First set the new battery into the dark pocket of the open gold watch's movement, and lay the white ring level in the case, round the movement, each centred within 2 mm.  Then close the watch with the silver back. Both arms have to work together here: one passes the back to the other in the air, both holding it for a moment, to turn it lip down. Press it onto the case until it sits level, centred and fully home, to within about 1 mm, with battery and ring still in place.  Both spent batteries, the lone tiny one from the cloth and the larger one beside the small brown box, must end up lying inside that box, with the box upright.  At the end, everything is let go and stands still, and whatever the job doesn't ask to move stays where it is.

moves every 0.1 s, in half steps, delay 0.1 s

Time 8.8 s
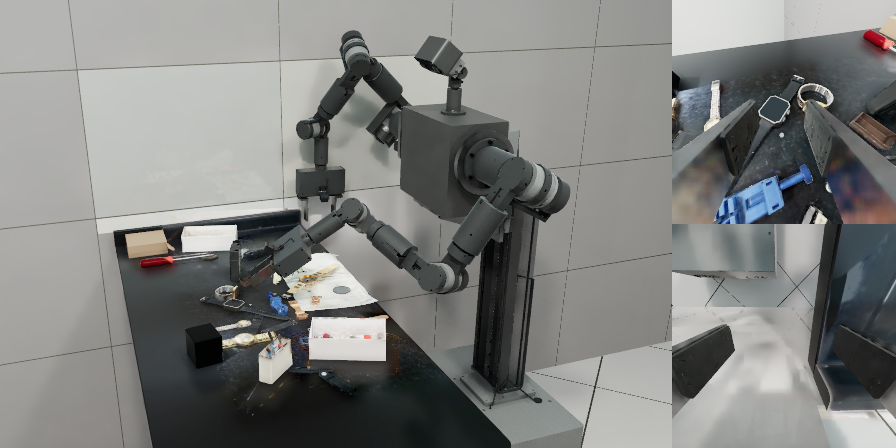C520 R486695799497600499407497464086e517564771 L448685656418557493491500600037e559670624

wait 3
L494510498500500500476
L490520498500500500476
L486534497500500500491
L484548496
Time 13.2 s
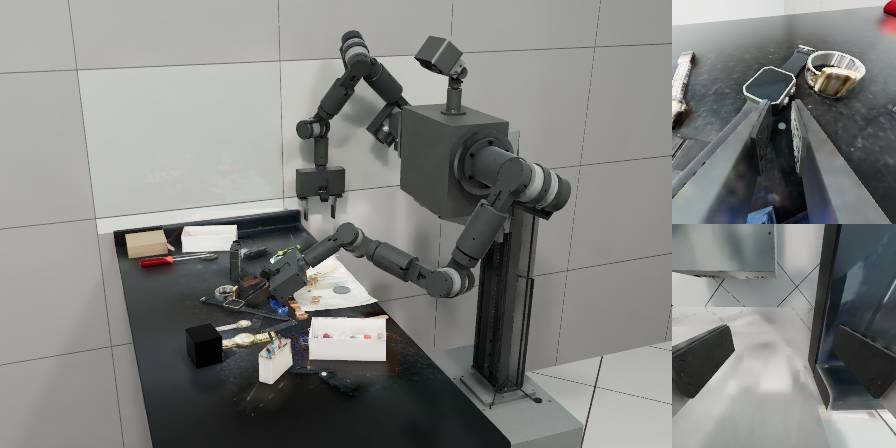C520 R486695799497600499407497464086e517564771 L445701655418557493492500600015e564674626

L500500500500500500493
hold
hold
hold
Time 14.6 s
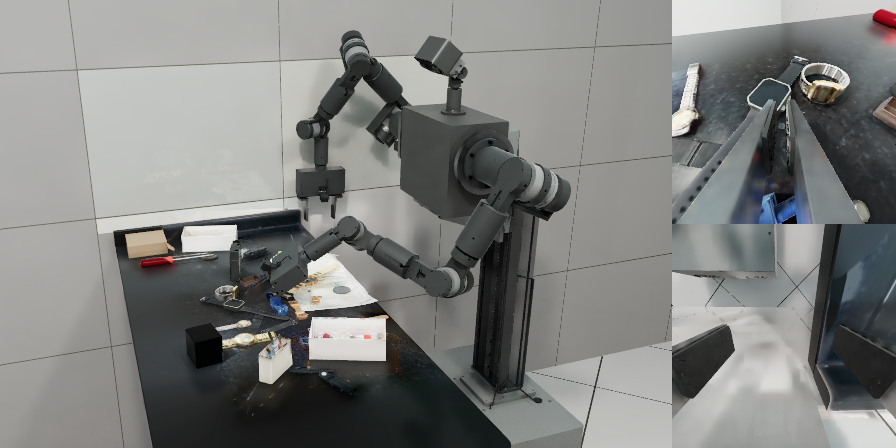C520 R486695799497600499407497464086e517564771 L447693657418557498497500600007e564674624

L538472535500520500500
L558490551501526498500e531524492
L574498566501532498500e544534497
L584504574503534499500
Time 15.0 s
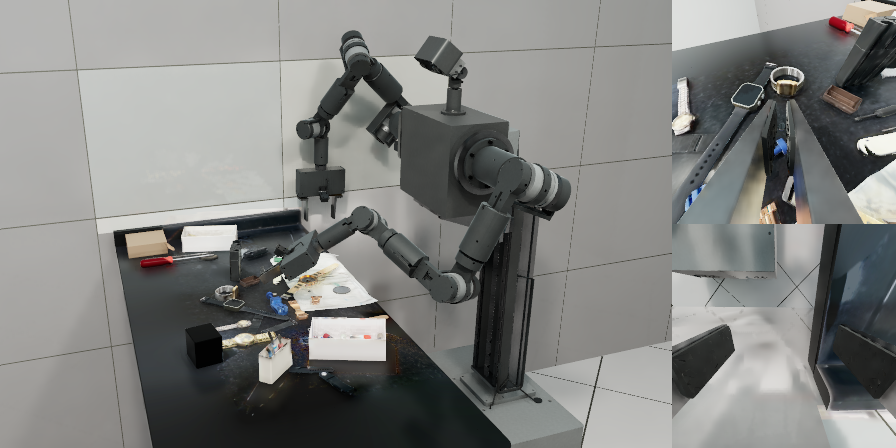C520 R486695799497600499407497464086e517564771 L458689668419557514517500599007e568676620

L587504577502536501500
L582506571500534500500
L576506566501532498500e541528517
L553512547501526498500e541530528
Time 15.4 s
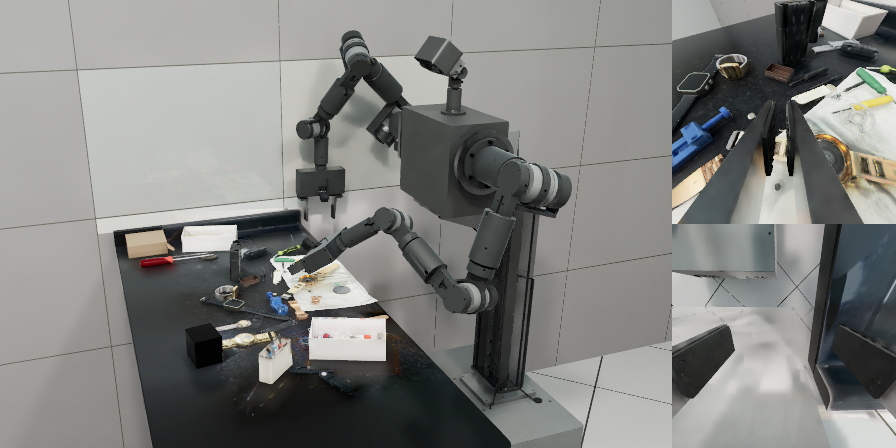C520 R486695799497600499407497464086e517564771 L475690683425557534542501591007e575681618

L536520530503518499500
L519518513500508500500
L507512505e519514524
L501508503e518514532
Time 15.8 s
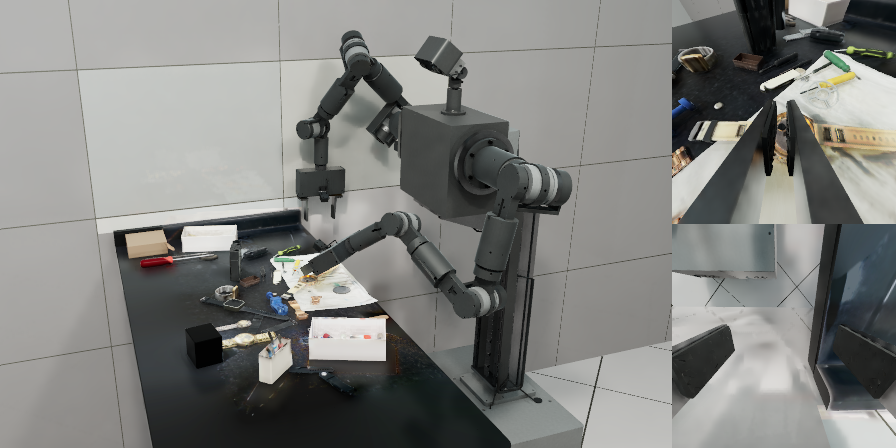C520 R486695799497600499407497464086e517564771 L480693687429557540549500587007e581684621

L500506500
L500504500
L500504500
L500504500e511508521
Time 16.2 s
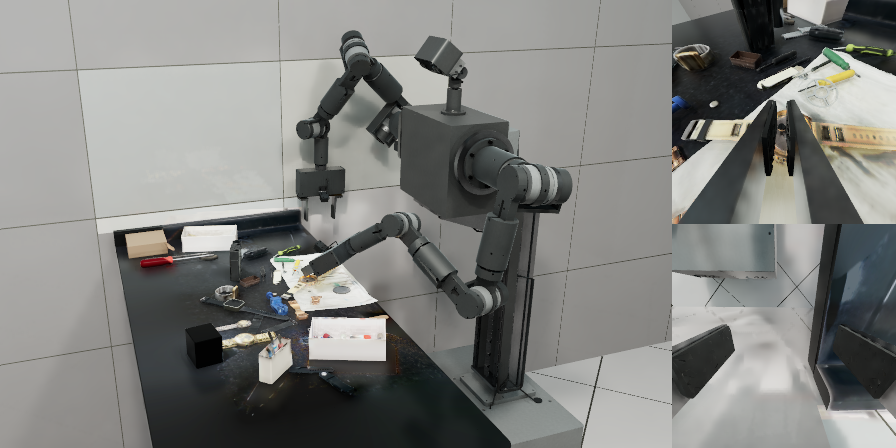C520 R486695799497600499407497464086e517564771 L480694687429557540549500587007e583686625

L500504500e512508524
L502506501
L500504500
L500504500
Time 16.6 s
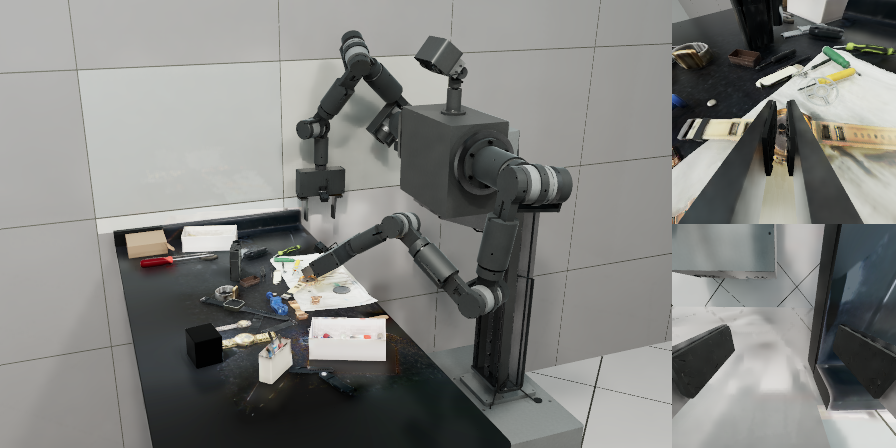C520 R486695799497600499407497464086e517564771 L480695687429557540549500587007e584687627

L500504500
L500504500
L498504499e506504513
Le506504513
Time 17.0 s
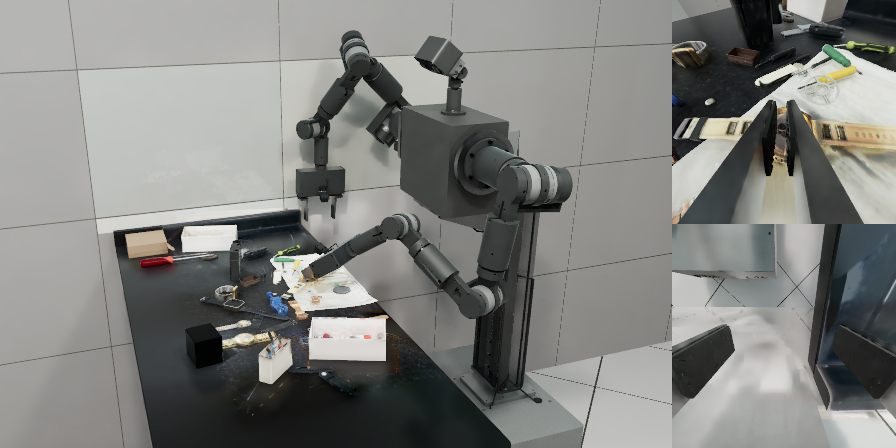C520 R486695799497600499407497464086e517564771 L480696687428557540549500587007e585687627

hold
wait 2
L500502500
L500504500
L502506501
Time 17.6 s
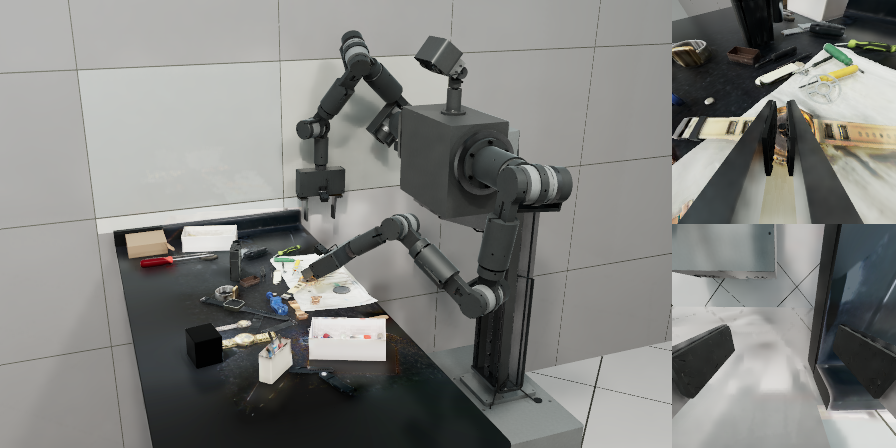C520 R486695799497600499407497464086e517564771 L480696687429557540549500587007e585688629

L500504500
L500504500
L500504500
L500506500
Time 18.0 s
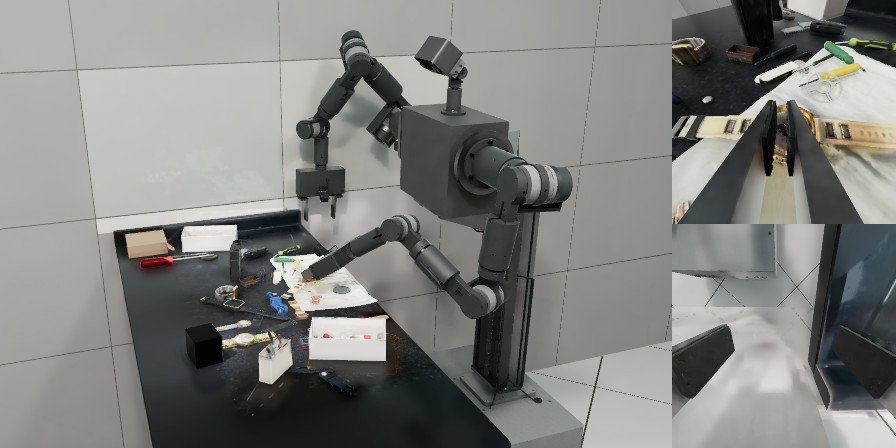C520 R486695799497600499407497464086e517564771 L480697687428557540549500587007e586688629

L500506500
hold
hold
hold
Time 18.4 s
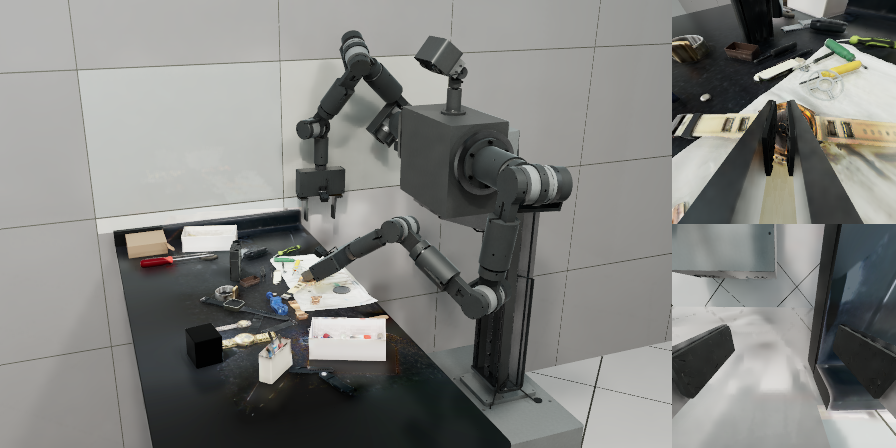C520 R486695799497600499407497464086e517564771 L480697687429557540549500587007e586688628

hold
L502500501500500500506
L500500500500500500506
hold
hold
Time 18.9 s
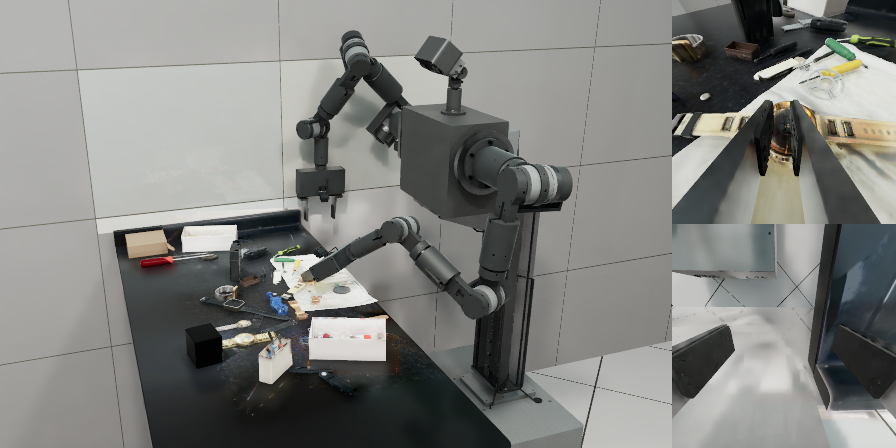C520 R486695799497600499407497464086e517564771 L480698687429557540549500587012e586688629

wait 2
L500490500
L500480500
L500486500
hold
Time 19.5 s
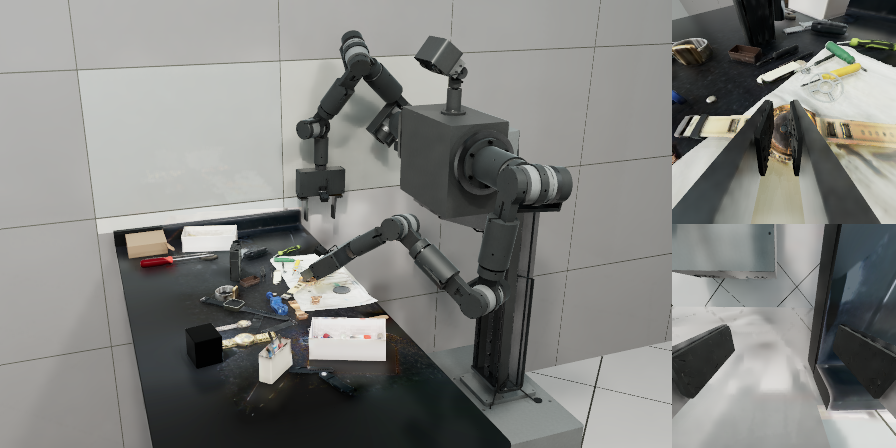C520 R486695799497600499407497464086e517564771 L480695687428557540548500587012e585688629

hold
hold
L500502500500500500488
L500500500500500500488
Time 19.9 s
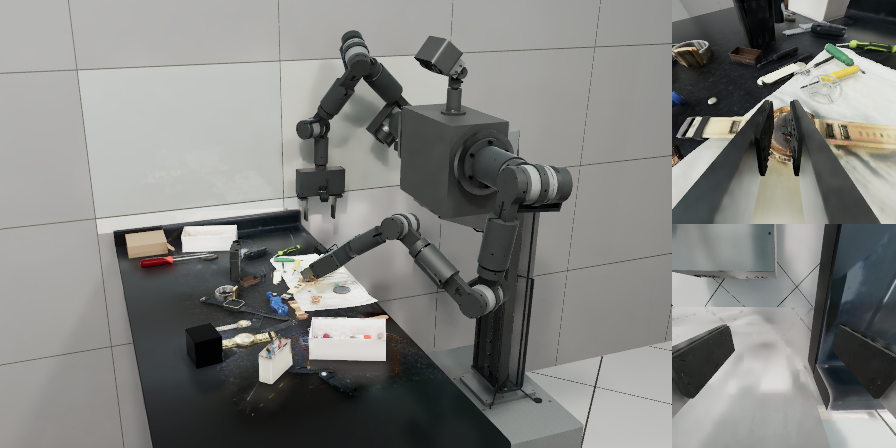C520 R486695799497600499407497464086e517564771 L480695687428557540548500587000e585688629

hold
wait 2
L500506500
L501510498
L501510498
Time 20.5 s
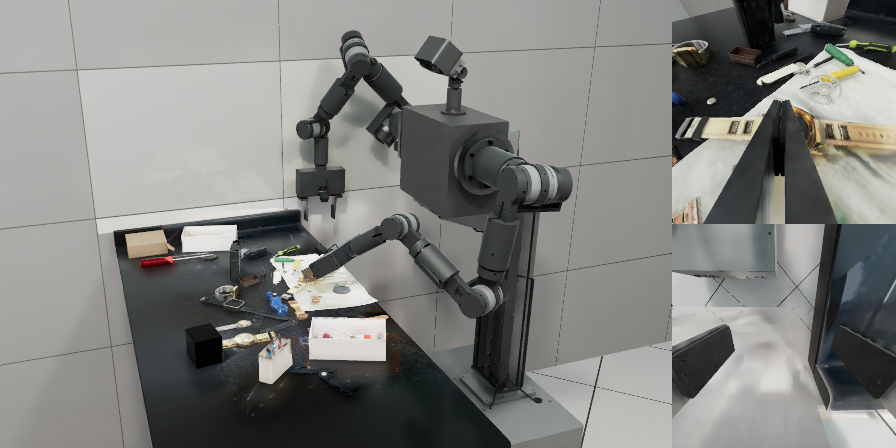C520 R486695799497600499407497464086e517564771 L480696687428557540549500587000e586688629

L503508499
L503506499
L500506500
L500504500
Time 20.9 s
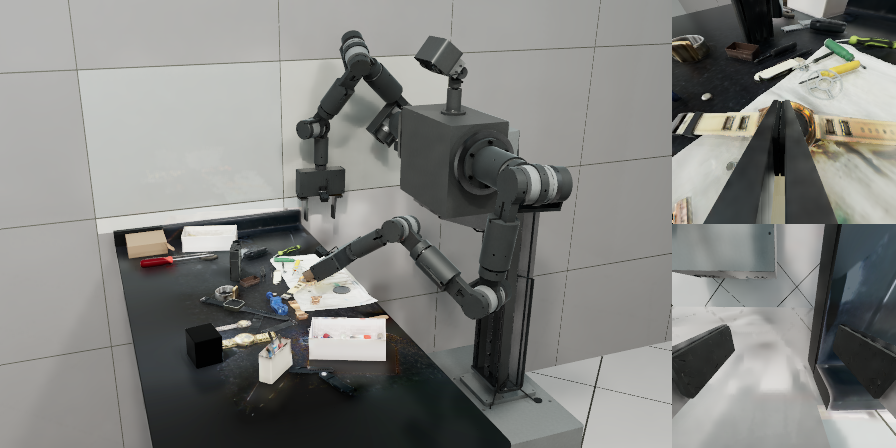C520 R486695799497600499407497464086e517564771 L480697687429557540549500587000e587688628

L502502501
L501500503
hold
L497500501
